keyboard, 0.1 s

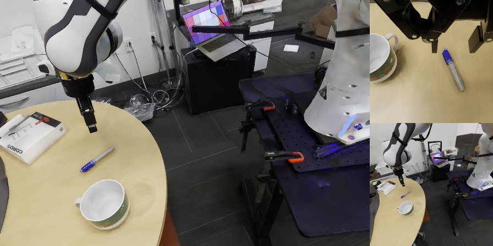R -332 463 492, -11 99 -11, -48 4 88, 51. Camera 645, -8 70 71, 99 11 0

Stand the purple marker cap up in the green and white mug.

> a6 f8 s1 i1 q2 x1
